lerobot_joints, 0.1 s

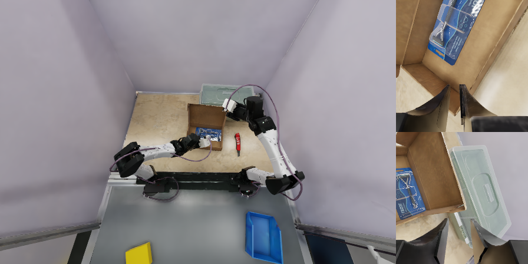R joints 15 66 77 -40 -17 -53, 327 -178 333, 70 53 -49, 71 -40 58, 36. L joints -58 83 41 0 -14 27, 239 28 94, 58 -47 -66, -81 -34 -47, 17. Camera -160 20 978, 47 -1 -88, 0 -100 2
{"right_j1.pos": 15.0, "right_j2.pos": 66.5, "right_j3.pos": 77.1, "right_j4.pos": -39.9, "right_j5.pos": -17.2, "right_j6.pos": -52.6, "right_grip.pos": 39, "left_j1.pos": -58.0, "left_j2.pos": 82.9, "left_j3.pos": 40.8, "left_j4.pos": 0.4, "left_j5.pos": -14.2, "left_j6.pos": 27.2, "left_grip.pos": 19}

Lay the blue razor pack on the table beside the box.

{"right_j1.pos": 7.7, "right_j2.pos": 61.0, "right_j3.pos": 73.2, "right_j4.pos": -47.5, "right_j5.pos": -20.4, "right_j6.pos": -49.2, "right_grip.pos": 40, "left_j1.pos": -60.3, "left_j2.pos": 86.5, "left_j3.pos": 47.1, "left_j4.pos": 3.0, "left_j5.pos": -21.3, "left_j6.pos": 15.6, "left_grip.pos": 21}
